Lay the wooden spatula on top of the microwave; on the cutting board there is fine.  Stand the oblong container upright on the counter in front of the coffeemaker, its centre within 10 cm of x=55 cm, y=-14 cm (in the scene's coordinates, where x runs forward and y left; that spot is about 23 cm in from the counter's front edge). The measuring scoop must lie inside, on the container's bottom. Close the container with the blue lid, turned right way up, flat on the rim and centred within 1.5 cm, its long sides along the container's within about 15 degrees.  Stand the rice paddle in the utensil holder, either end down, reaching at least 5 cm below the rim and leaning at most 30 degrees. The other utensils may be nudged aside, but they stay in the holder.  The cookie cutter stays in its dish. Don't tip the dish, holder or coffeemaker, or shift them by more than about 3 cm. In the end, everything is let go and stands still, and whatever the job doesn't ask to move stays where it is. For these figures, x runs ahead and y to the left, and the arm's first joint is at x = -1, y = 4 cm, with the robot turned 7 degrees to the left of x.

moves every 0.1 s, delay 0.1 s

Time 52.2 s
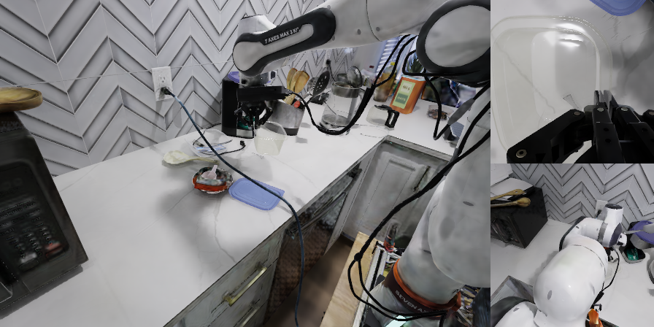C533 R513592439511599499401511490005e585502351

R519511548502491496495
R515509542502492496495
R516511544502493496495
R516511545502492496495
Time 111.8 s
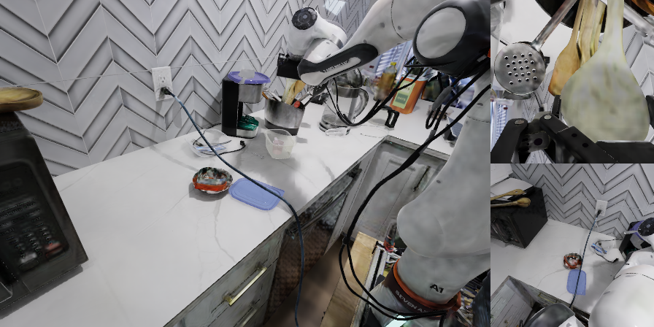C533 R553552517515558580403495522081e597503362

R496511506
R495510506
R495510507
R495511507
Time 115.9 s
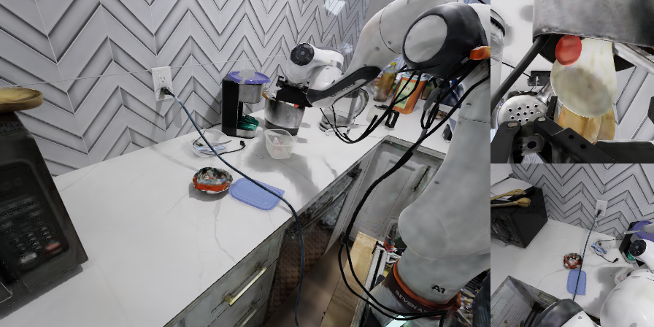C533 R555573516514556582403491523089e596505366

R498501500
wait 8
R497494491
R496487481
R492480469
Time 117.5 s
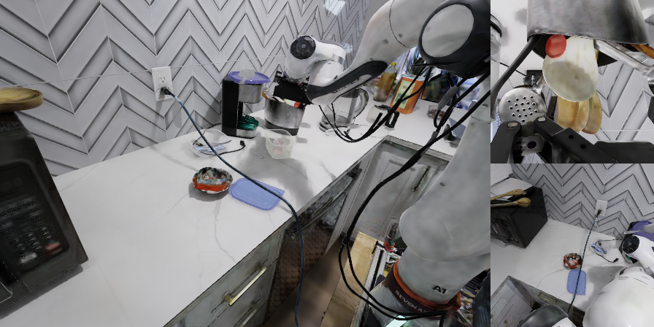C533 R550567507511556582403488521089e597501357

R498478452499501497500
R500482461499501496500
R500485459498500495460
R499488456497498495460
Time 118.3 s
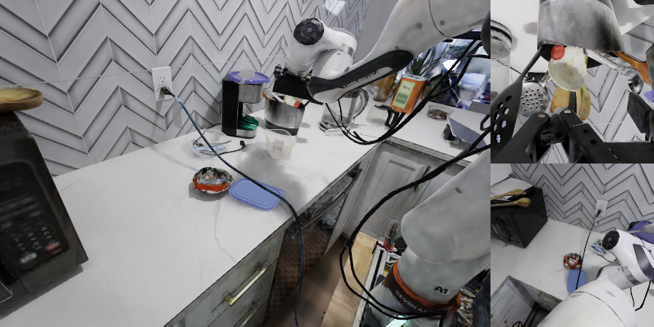C533 R545558484509559581402489518050e602496337

R490508454492489491478
R492505464494491493488
R491507464493490493500
R490509463492488492500
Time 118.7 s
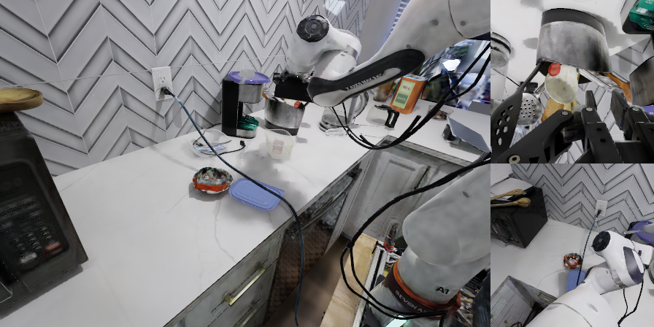C533 R542561472505564577401495510022e604495330

R488512461491487492500
R486513458491486492500
R486513457490485491500
R487512457491485491500
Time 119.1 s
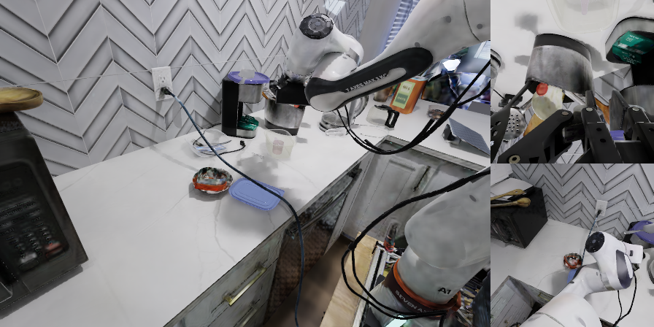C533 R537566461499571571400501498022e607495325

R488512457490485491500
R489512456490485491500
R489512458490485491500
R489513458491485491500
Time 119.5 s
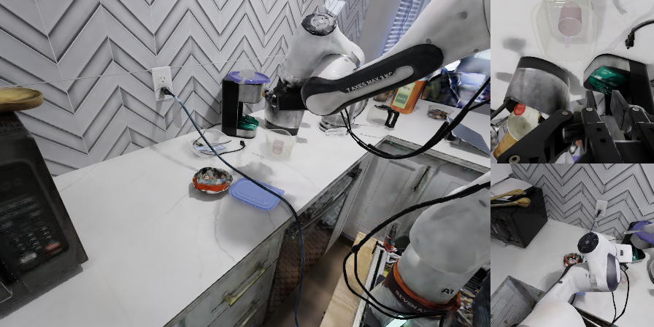C533 R531571448493578562402506482022e611495321

R488513457490485491500
R489513459490485491500
R488514459490485491500
R488515459490484491500
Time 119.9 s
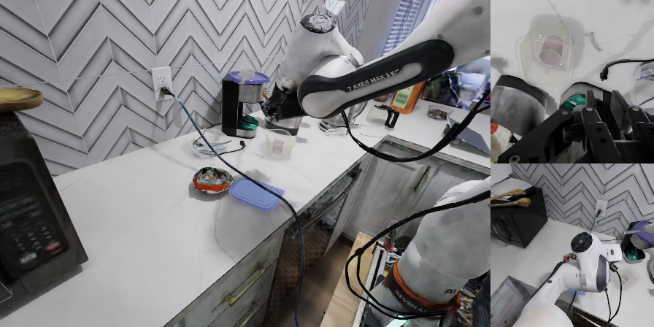C533 R526576436490585553406509467022e614496320

R488515461491485492500e512501503
R488516461490484492500e511500505
R489517461490484492500
R489517463490484492500
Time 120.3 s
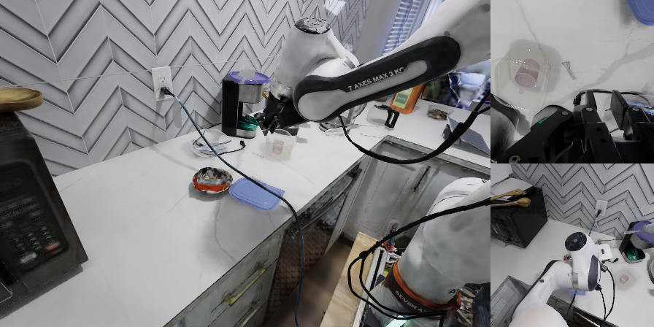C533 R522582425489589543412511455022e616496320

R489519464490484492500
R488521464490484492500
R488521467490485492500
R487525468490484492500
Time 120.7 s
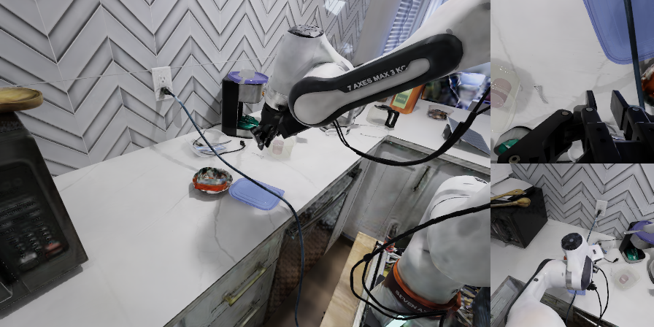C533 R518590411489595531421510439022e617496323

R487527469490484492500
R487528471490484492500
R487529472490484492500
R486529472489484492500
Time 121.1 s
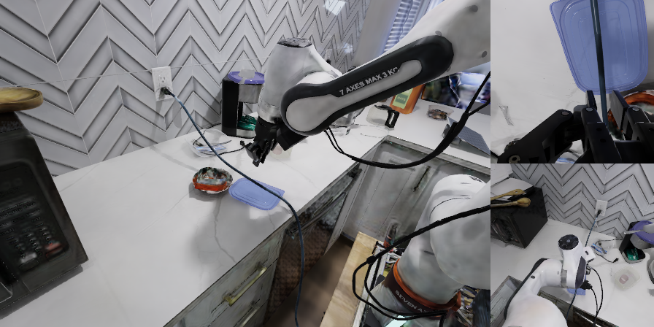C533 R515597402490597521430508429022e616496325

R486527474490485492500
R489519483493489493500
R489515487494490494500
R490511489494491495500
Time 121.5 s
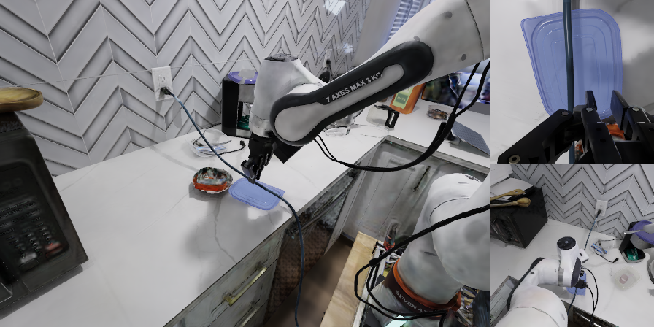C533 R512607392494599510442504419022e611495329

R489509490494491495500
R490508492495492495500
R490506495496493496500
R490505496497494496500
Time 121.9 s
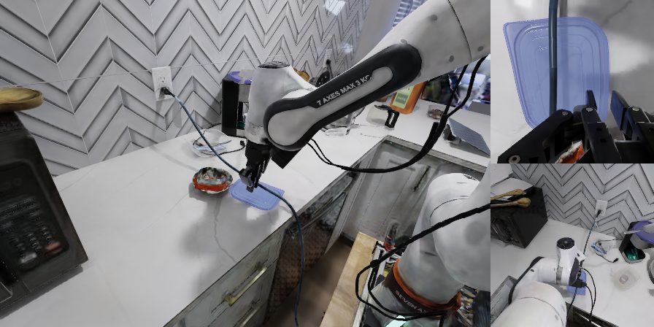C533 R511611387496600504447502415022e608495331

R491504497497495496500
R491503497497495497500
R491502497497495497500
R492502498497495497500
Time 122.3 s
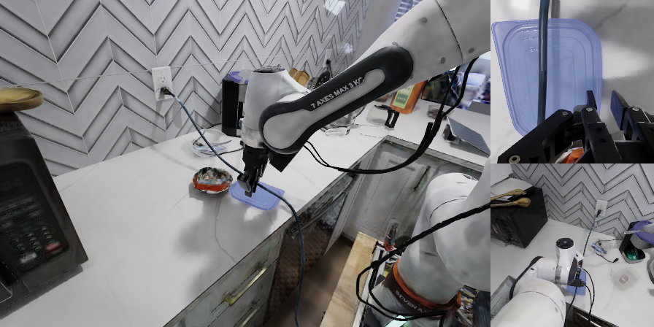C533 R510614385498600502450501413022e605495332

R493500500498496497500
R493498502498497497500
R494497503499497498500
R494496503499498498500
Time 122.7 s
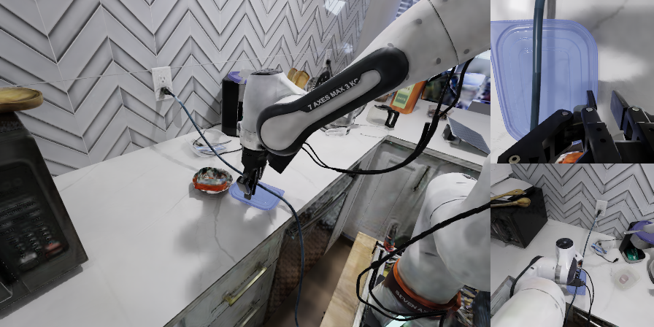C533 R510615384499600501452500412022e604495332

R494496503499498498500
R494496503499498498500
R494497503
R496499502
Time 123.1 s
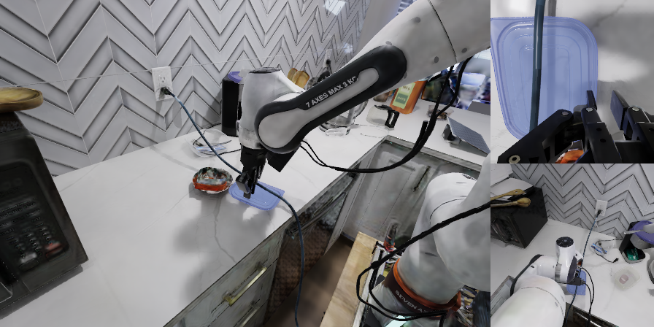C533 R509614384499600500453500412022e604495333

R498500501
hold
hold
hold
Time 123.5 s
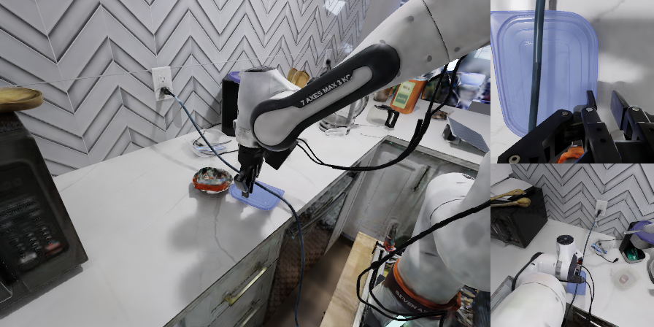C533 R508614385501600500454500411022e602496333

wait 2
R501502500
R501505500
R501508500
R501511499
R501513499
R501514500
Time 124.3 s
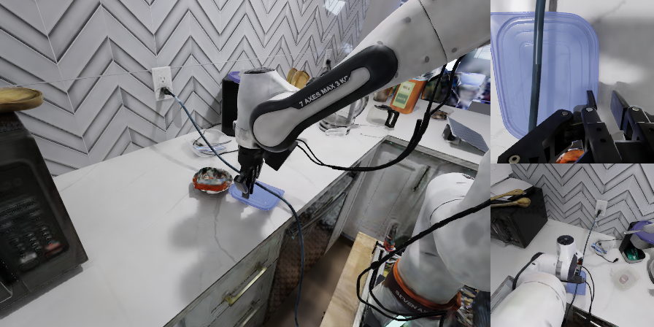C533 R508615385502600499454500411022e601496334

R500514500
R500514501
R500514501
R499514501
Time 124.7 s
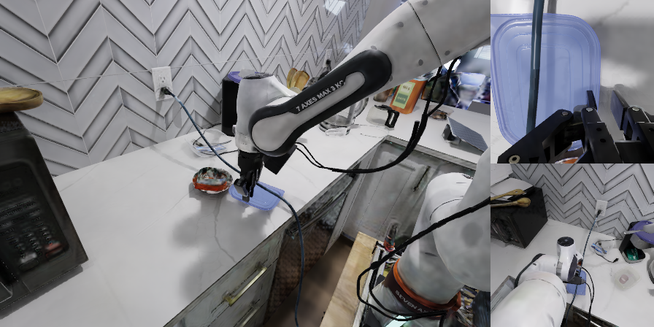C533 R508618385502600499454500411022e600496335

R499513500
R499513500
R499513500
R500511500
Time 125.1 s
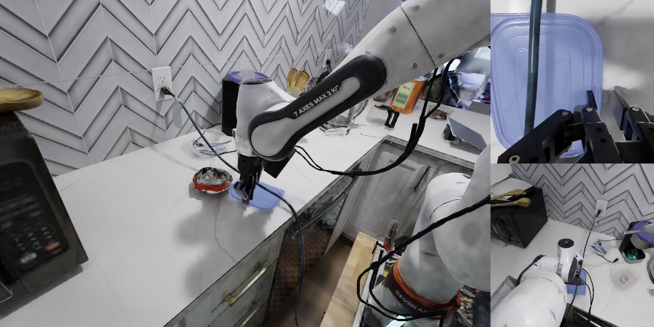C533 R508621385502600499454500411022e598496335

R500511500
R500512500
R499513500
R500500500500500500500
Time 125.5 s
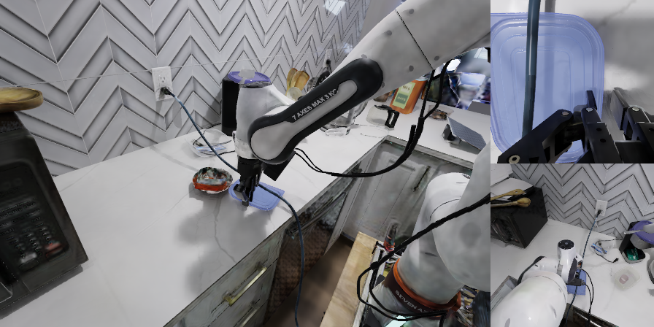C533 R508623385502600499454500411022e597496336

hold
hold
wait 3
R500500500500500500478
R500500500500500500478
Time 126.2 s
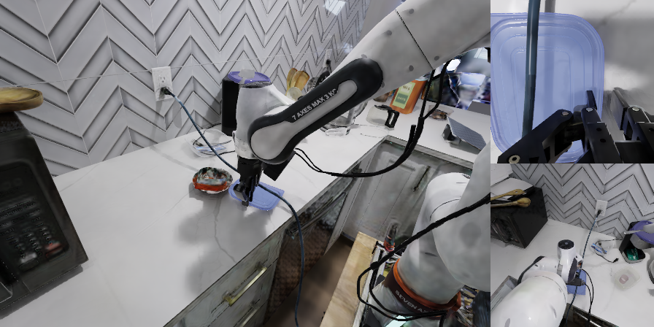C533 R508623385502600499454500411021e597496336

R500500500500500500482
R500500500500500500492
hold
hold
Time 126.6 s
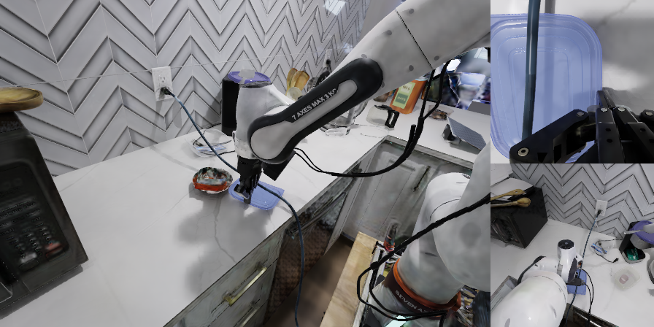C533 R508623385502600499454500411001e597496336

hold
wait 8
R500499500501493498530
R500498499502485495530
R500496499503480492526
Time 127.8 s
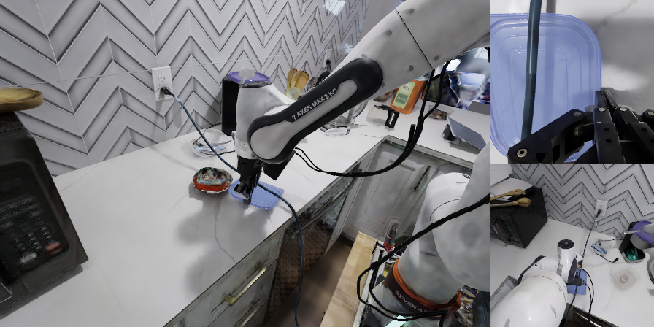C533 R508622384503600499457500410009e597496336

R499496501504477491517
R498495502505475490507
R498496503505475490500
R498496504505475490500
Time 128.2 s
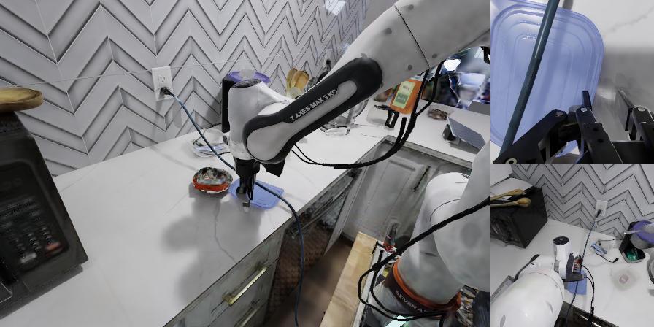C533 R509621383510600501475504403031e596496336

R498496504505475490500
R498496505505475490530
R499496506505474490530
R500496507505474490527
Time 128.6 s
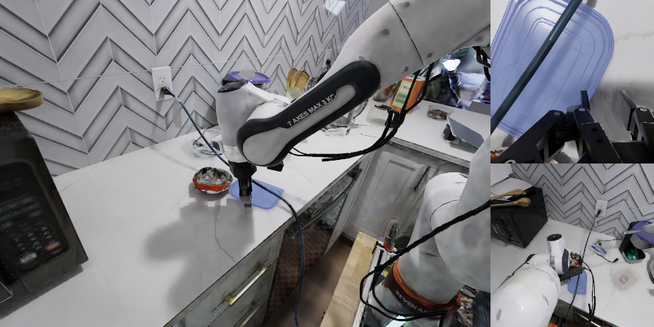C533 R509620383519598509504508400038e593497336

R501497508505474490517
R502497509505475491507
R503498510505475491500
R504499510505475491500
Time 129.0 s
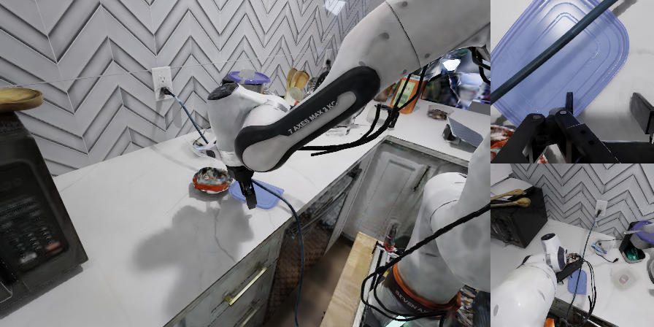C533 R510620384524596517530509405061e592497336

R504500509506474491500
R503501507506474491500
R502502505505474491500
R502503504505474491500
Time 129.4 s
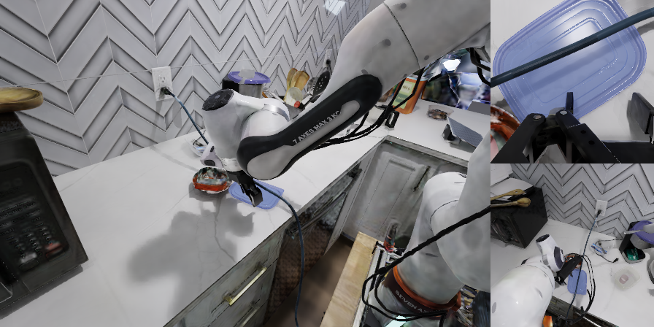C533 R511620386527592527554508416060e591497335

R502503503505474491500
R502503503505474491500
R501504502505474491500
R500504502505474491500
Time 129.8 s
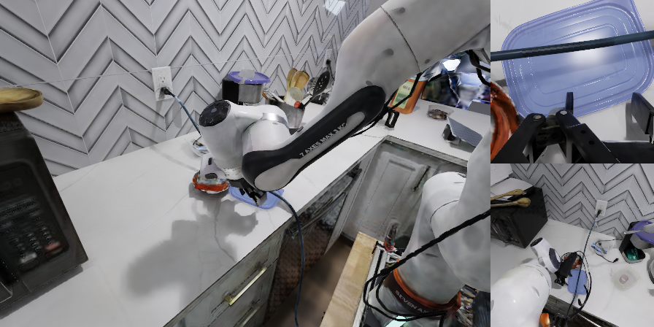C533 R512621386528589535572505430060e591497335

R499504501505474492500
R498503500503481495500
R497503500502488498500
R497502500502493501500
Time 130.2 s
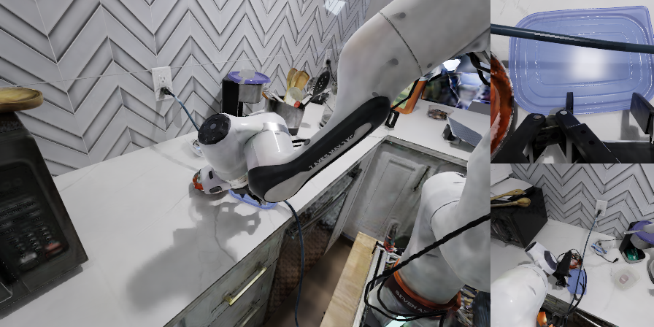C533 R513621386528585545586498450060e590497334

R496501501502495502500
R496501501502496502500
R496501500501496502500
R497501499501497502500
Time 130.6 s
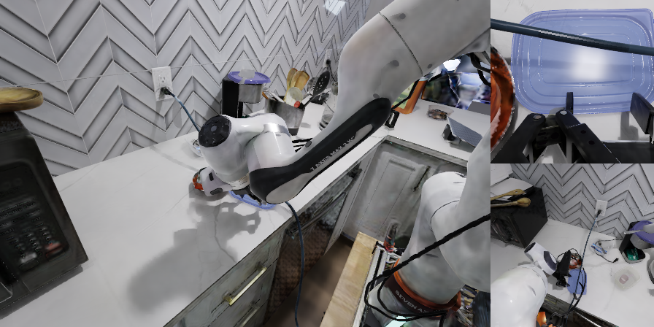C533 R512622387527584546588498453060e590497334

hold
hold
hold
R501498500
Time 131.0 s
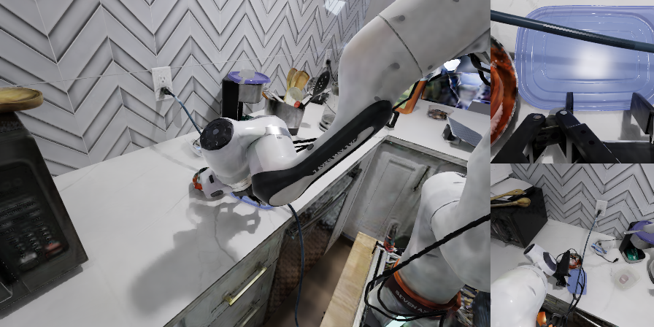C533 R511622387525585547589499455060e590497334

R501497500
R501498500
R501498500
hold
hold
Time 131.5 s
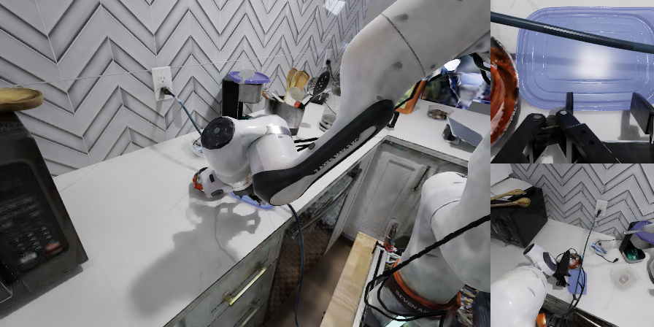C533 R512622387524585548589499455060e591497334

hold
hold
hold
R501502501
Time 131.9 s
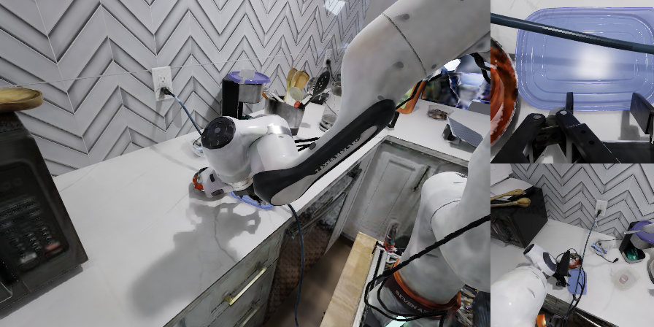C533 R512622387524585548589500455060e591497334

R502505503500499500500
R502508504
R502509506
R501509506
R500508506
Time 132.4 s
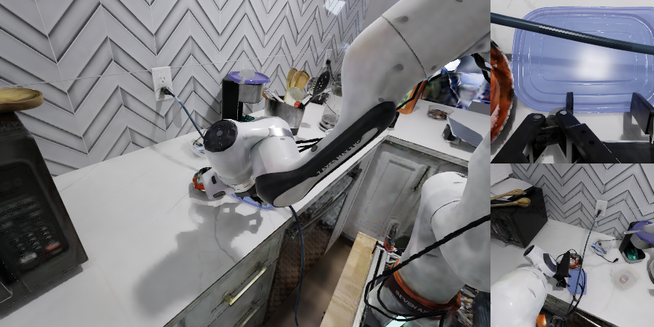C533 R513623387524584548590500455060e591497334

R499507506
R499507505
R497508499
R495509493500501500500
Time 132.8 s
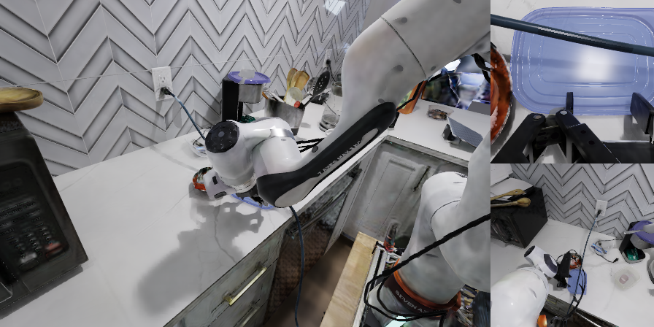C533 R513623387524584548590500456060e591497334

R492509487499502500500
R490510481
R490510478499503499500
R490511475499505499500
